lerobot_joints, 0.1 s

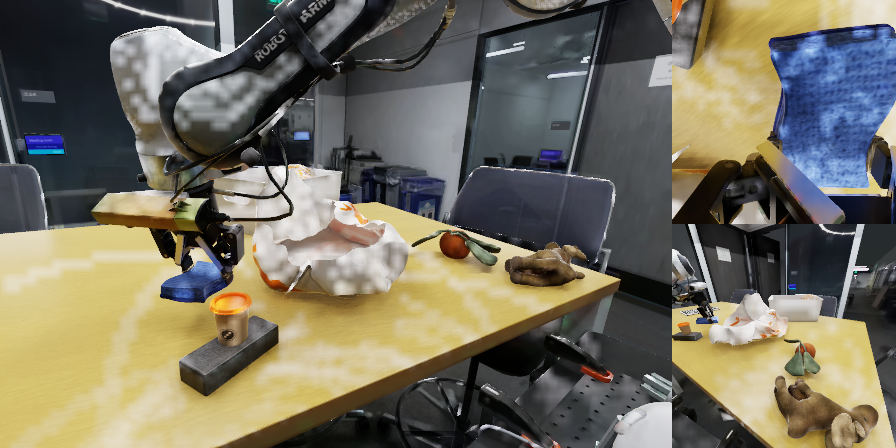R joints 32 35 11 -93 -28 124 103, 552 411 63, 17 -19 -97, 72 70 -1, 59. Camera 29 545 296, 78 -57 -26, -59 -81 4
{"j1.pos": 31.9, "j2.pos": 35.3, "j3.pos": 11.0, "j4.pos": -92.7, "j5.pos": -27.9, "j6.pos": 124.3, "j7.pos": 102.8, "grip.pos": 71}

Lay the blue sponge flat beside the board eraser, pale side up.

{"j1.pos": 34.1, "j2.pos": 40.8, "j3.pos": 10.2, "j4.pos": -87.2, "j5.pos": -29.1, "j6.pos": 123.4, "j7.pos": 104.0, "grip.pos": 24}
